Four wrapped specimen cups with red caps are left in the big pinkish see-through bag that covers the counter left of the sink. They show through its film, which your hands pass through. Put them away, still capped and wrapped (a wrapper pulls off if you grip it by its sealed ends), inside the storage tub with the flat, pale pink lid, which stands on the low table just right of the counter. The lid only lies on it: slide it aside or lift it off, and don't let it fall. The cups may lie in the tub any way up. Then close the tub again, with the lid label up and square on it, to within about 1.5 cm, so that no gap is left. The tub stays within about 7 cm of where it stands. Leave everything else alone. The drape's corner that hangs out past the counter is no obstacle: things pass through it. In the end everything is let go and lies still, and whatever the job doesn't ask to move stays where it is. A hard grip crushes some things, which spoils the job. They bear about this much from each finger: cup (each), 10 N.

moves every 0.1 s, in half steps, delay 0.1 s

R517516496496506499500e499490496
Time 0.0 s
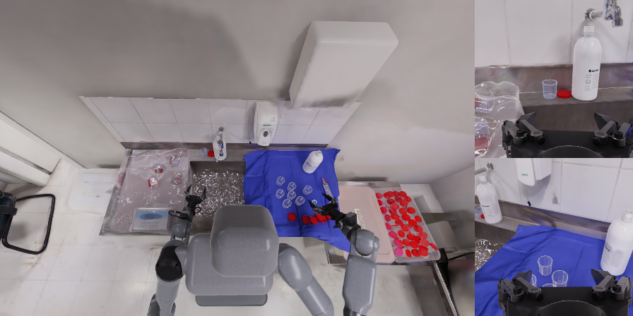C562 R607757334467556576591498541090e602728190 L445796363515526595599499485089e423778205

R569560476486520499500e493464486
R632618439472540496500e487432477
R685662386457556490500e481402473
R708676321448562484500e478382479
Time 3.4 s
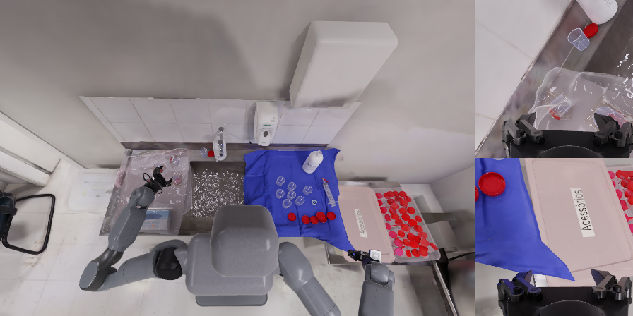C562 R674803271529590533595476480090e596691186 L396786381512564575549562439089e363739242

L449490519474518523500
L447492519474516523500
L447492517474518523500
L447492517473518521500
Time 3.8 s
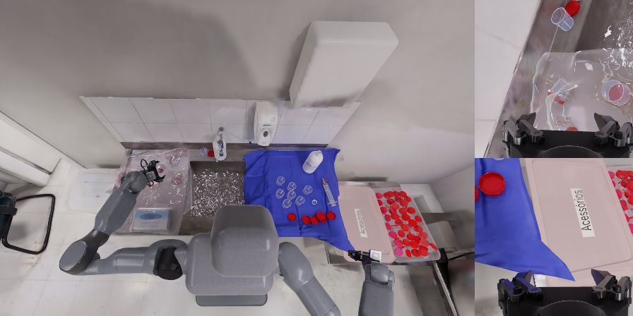C562 R674803271529590533595476480090e596691186 L387784385510579561529556422089e357713257

L447496515471516518500
L448498513469518518500
L450494513469518518500
L451492516470518516500
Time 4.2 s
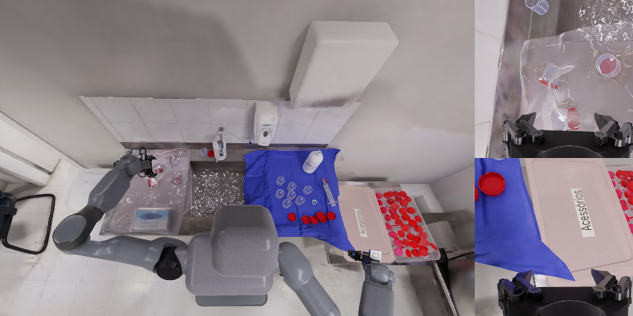C562 R674803271529590533595476480090e596691186 L378782387507591541510540409089e361688275

L455492517470518514500
L453492518471516512500
L455492519469516510500
L455492517471516510500
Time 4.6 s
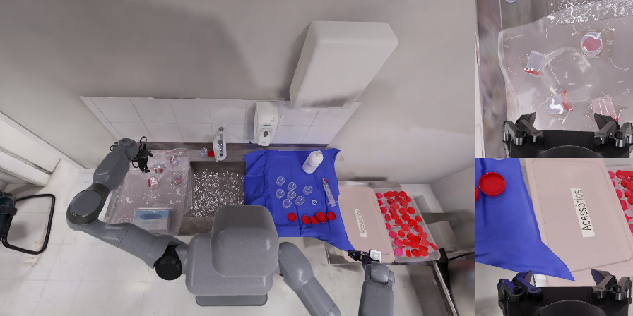C562 R674803271529590533595476480090e596691186 L371781390504598518493518402089e370678292

L468494515484510507500
L475494513491504502500
L478496507492502500500
L479496512495502503500
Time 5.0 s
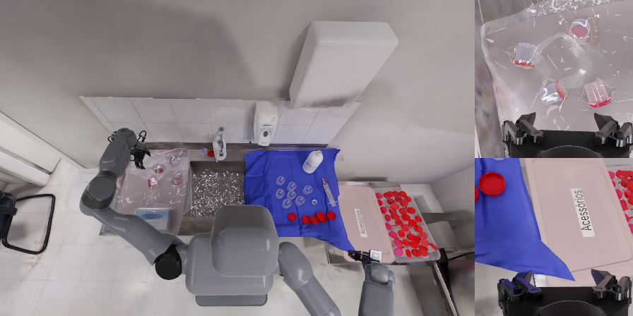C562 R674803271529590533595476480090e596691186 L365779392501600505486505401089e377678304

L482496508495502503500
L486496507
L486496507496502501500
L487498505
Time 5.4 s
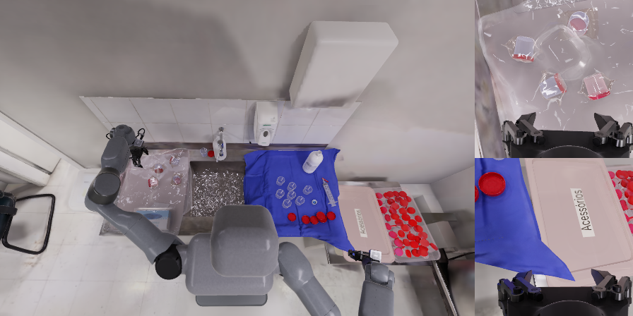C562 R674803271529590533595476480090e596691186 L361778393500600502484502401089e379680308

L490498506498502500500
L495498503e513494513
Le512492511
L496498501
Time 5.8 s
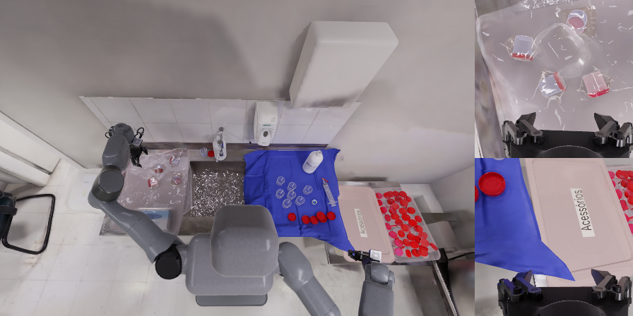C562 R674803271529590533595476480090e596691186 L360778394500600500483500401089e381680310

hold
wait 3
L500500502500502502500e502498502
L495504503501504506500e504496501
L492508508504510511500e502494498
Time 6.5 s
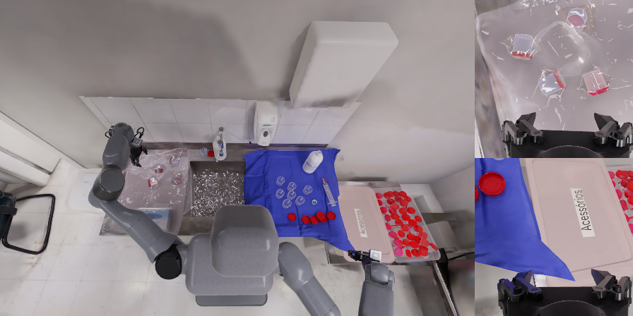C562 R674803271529590533595476480090e596691186 L359778394499600500482500402089e382679311

L490512508505516513500e503492497
L493512513505522515500e503488497
L495514513504528517500e505488497
L502516519506534520500e505484495
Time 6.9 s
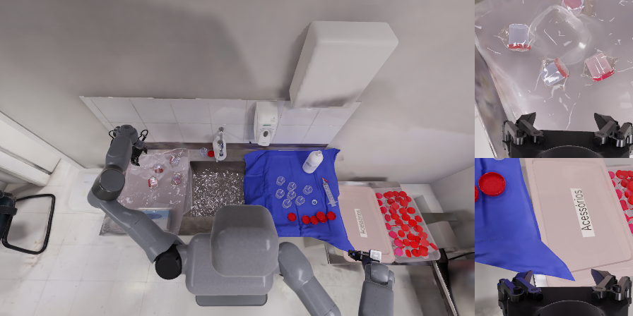C562 R674803271529590533595476480090e596691186 L356780397488599506470502405089e382678310

L508516518508540520500e504482493
L522518519506546518500e504480491
L534520514505550515500e506480493
L547522510503552513500e506480491
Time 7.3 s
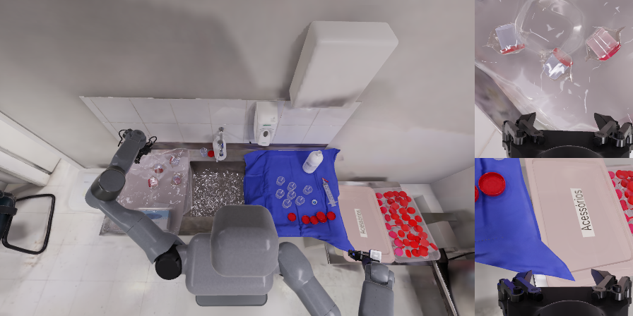C562 R674803271529590533595476480090e596691186 L358783403477596517442501419089e383674309

L559524501502554511500e506480491
L571528493498558508500e506480491
L580534479495558505500e506480491
L587536466494556501500e506480491
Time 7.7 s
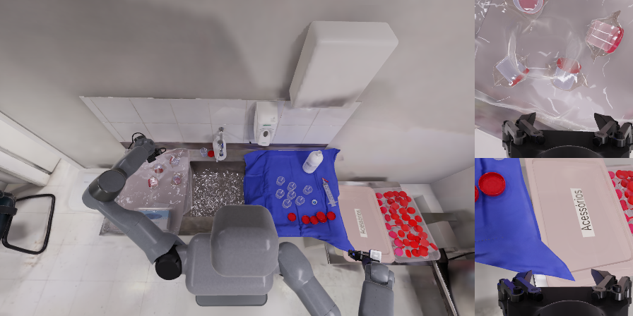C562 R674803271529590533595476480090e596691186 L369787404479594528414497449089e384670307

L590538453490556500500e505480489
L589536442488554497500e504482491
L587536433487548495500e506482491
L576532427486544497500e504484491
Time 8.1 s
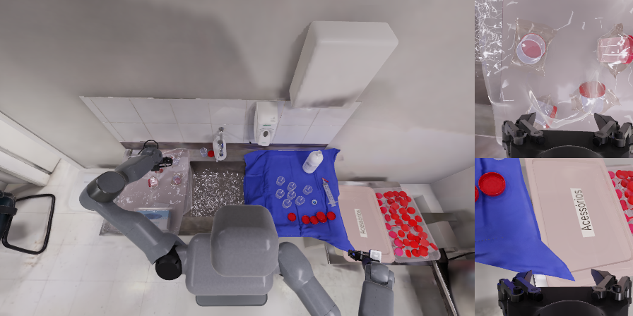C562 R674803271529590533595476480090e596691186 L387794396492595529401496487089e385667305

L568528427486540497500e504486491
L558524431487532495500e504488493
L546518441489526495500e503490495
L533512454490520498500e503492497
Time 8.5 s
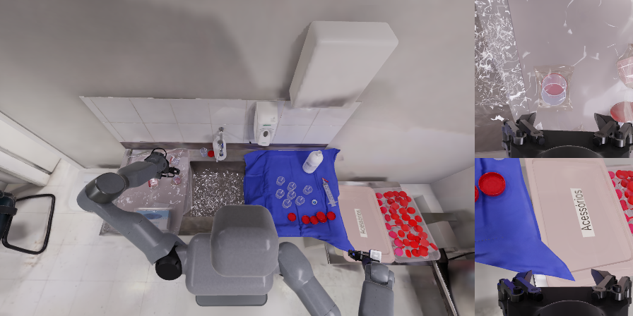C562 R674803271529590533595476480090e596691186 L400800383501598521401498514089e386664304

L519508471494510499500e502496498
L509504488e500498498
L503500495
hold
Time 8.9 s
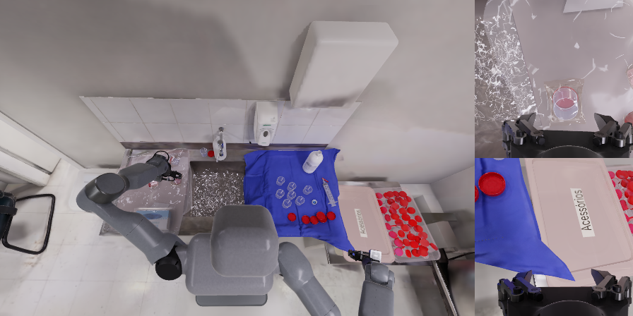C562 R674803271529590533595476480090e596691186 L403801378504598517402500520089e386663303

hold
hold
R508504493498502498500e498504498
R529516470496506491500e495516493
R553532438492510482500e492532488
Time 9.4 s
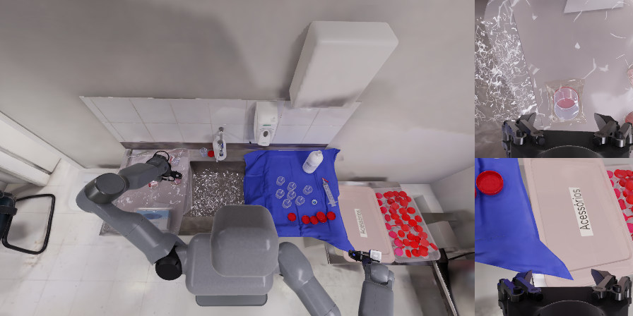C562 R675804269531589532594474479090e596693185 L404801378504598517402500520089e386663303

R571548409489514475500e487548483
R576564388484518470500e484564480
R573576373481518465500e482578480
R557586371479514465500e478588481
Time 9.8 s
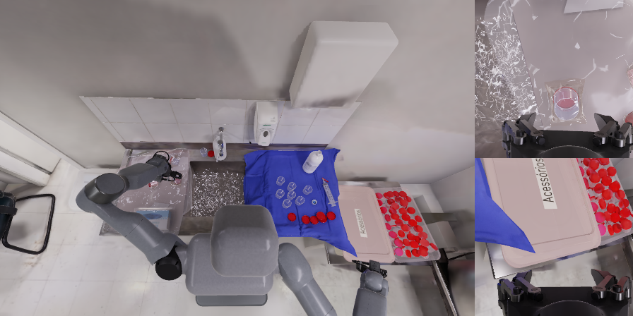C562 R691814249553583519584452475090e593702182 L404801378504598517402500520089e386663303

R540594378477512464500e474598486
R516598399475506464500e473606492
R492600435477498464500e471610500
R469598473479490467500e472610506
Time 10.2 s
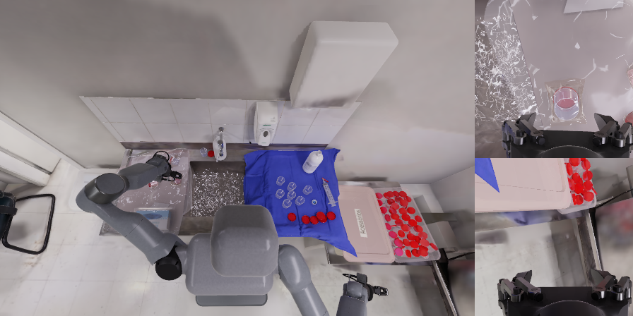C562 R700830226576565502564425483090e588721180 L404801378504598517402500520089e386663303

R450592513483484467500e470610514
R433584551488478471500e471604520
R421574581492474474500e474598527
R414562600495474474500e477588530
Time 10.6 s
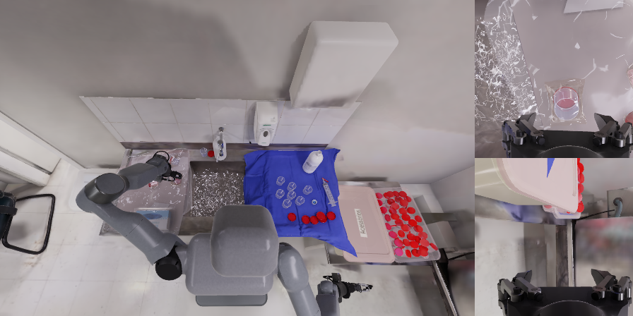C562 R691844230590543506543410501090e583741182 L404801378504598517402500520089e386663303

R414548608501474478500e480578533
R422536601503476484500e483562529
R437524578503482488500e487544522
R460514549502488492500e493528515
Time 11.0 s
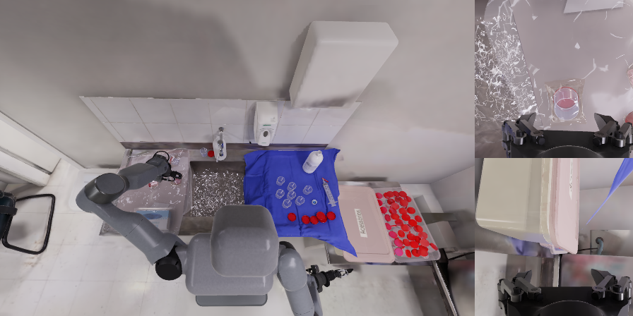C562 R675852249593528523527404508090e579755187 L404801378504598517402500520089e386663303

R483510521e496512507
R497504503
hold
hold
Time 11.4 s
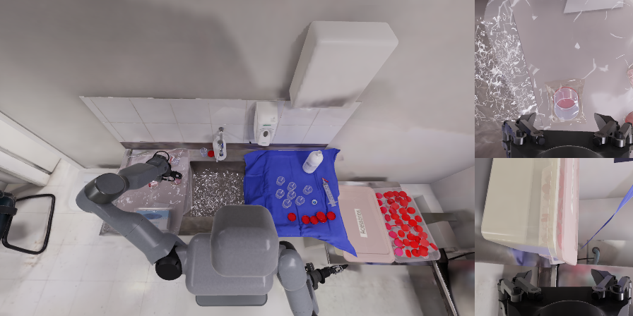C562 R672853253593526526525404509090e578758190 L404801378504598517402500520089e386663303

hold
R507502506502500498500e501508506
R526504512504500491500e503528523
R546506523506500483500e508554545
R559508531509500477500e511568562
R560506534509502477500e511570570
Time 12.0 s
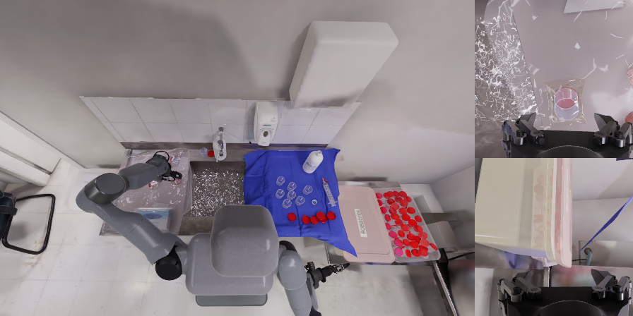C562 R677854256595517528517402505090e579764194 L404801378504598517402500520089e386663303

R549504529506502481500e510558566
R532500521505502487500e508536545
R517500508503502495500e505516522
R505500503
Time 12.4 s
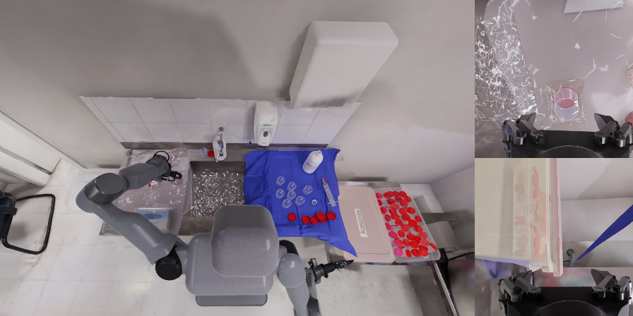C562 R685855261596505527505400501090e580774205 L404801378504598517402500520089e386663303

hold
hold
hold
R502498500500500500460 L500500500500500500479
R502498500500500500460 L500502500500500500479
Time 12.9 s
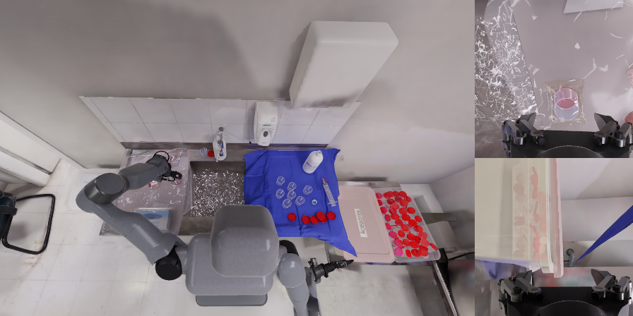C562 R686855261596505527505400500085e581774205 L404801378504598517402500520086e386663303

R502500500500500500460 L500502500500500500485
R500500500500500500460
R500500500500500500460
R500500500500500500466
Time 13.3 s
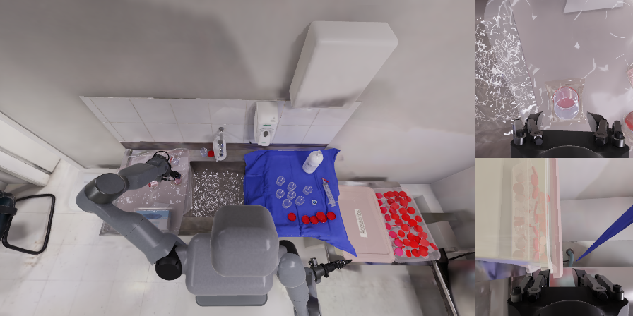C562 R686855261596505527505400500027e581774206 L404801378504598518402500520069e386663303

R500500500500500500482
R500500500500500500492
R500500500500500500492
R500500500500500500492
R500488500506500501492 L500504502500498500500
R500476500510500502492 L497510503500494500500
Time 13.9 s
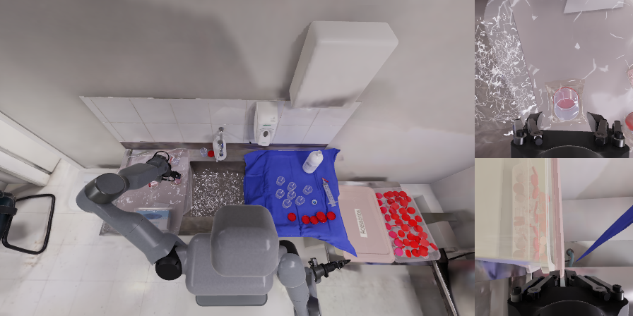C562 R686855261596505527505400500009e581774205 L403801378503598517402500520069e386663303

R500474500510500502492 L499508504
R507484489 L501506504500496500500e523490517
R513492478 L501506504e529486519
R517494471 L498506502500496502500
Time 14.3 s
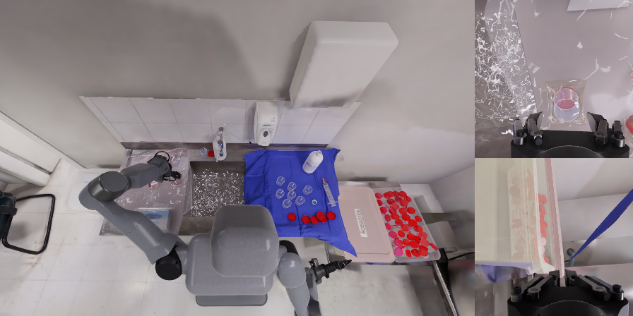C562 R686852260596506528507400495010e581772203 L404803378503598518401500517069e388663305

R517494471 L496508499500494500500
R523494479 L500508502
R530496486 L500512502500496500500e513500515
R535494489 L499512504500494500500e516500518
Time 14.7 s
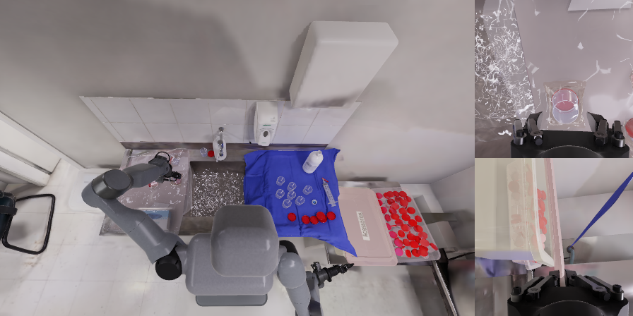C562 R689852255596506528507400495010e582771202 L403805378503598518401500514068e390663307

R534494493 L497512503
R530494494 L498512502500496500500
R530496496 L500512502
R533496499 L501510504500496500500
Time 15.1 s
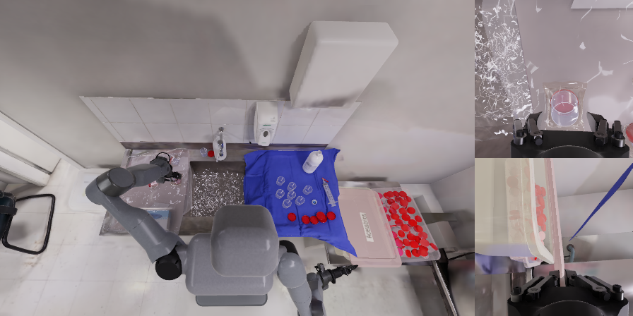C562 R694852253596506528507400495010e584771204 L403807378502598518401500511069e391664310

R535494500 L501510506
R535494500 L501510506500496500500
R533494501 L501510504
R534494502 L503508505
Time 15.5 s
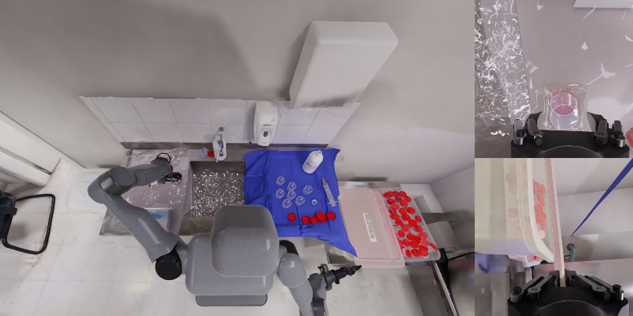C562 R700853253596506528507400495010e587772207 L403810379501598518400500508069e391666311

R534494502 L503508505
R535494500 L501508506
R533494501 L501508504
R531492501 L503506505
